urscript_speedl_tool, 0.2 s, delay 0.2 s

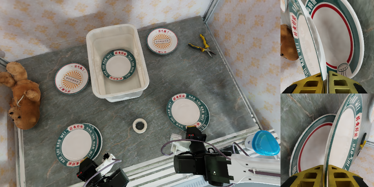R 218 679 53, -2 64 77, -5 -77 64, 5. L -217 677 -75, -53 62 57, 38 78 -50, 4. Camera 753, 0 95 30, 100 0 0

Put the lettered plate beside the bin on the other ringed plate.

speedl(in_tool([0.005, -0.049, 0.034, 0.00, -0.04, -0.01]), a=5) # right
rq_move(255) # right
speedl(in_tool([-0.006, 0.051, 0.037, 0.01, 0.00, 0.01]), a=5) # left
rq_move(255) # left
